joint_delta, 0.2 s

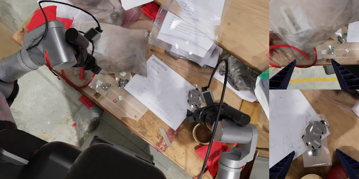R joints -15 -34 4 -109 -44 86 -113, 379 -238 37, 32 29 -90, 67 -74 0, 103. L joints -31 57 -14 -122 62 105 56, 341 258 150, 18 -5 -98, -22 -97 1, 89. Camera 198 -7 984, 14 6 -99, 41 -91 0

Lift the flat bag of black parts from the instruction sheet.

R501503504510504491495500 L500500500500500500500501
